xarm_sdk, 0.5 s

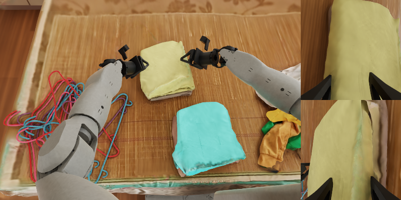R 719 20 70, 40 66 -64, 3 -71 -70, 50. L 701 225 59, 44 -63 -64, 4 -70 72, 49. Base. Head 0 65. Camera 136 257 914, 41 -6 -91, -7 -100 3
right.set_servo_cartesian([718.7, 20.1, 69.7, -132.4, -17.4, -15.8])
right.set_gripper_position(473)
left.set_servo_cartesian([701.2, 225.0, 59.4, 131.7, -16.4, 20.5])
left.set_gripper_position(466)
base.move(0.0, 0.0, 0.0)
head.move(0.0, 65.2)

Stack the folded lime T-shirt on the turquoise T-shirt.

right.set_servo_cartesian([718.5, 21.4, 69.8, -132.3, -17.4, -15.7])
right.set_gripper_position(474)
left.set_servo_cartesian([702.2, 226.7, 60.6, 131.8, -16.5, 20.6])
left.set_gripper_position(469)
head.move(0.0, 65.3)
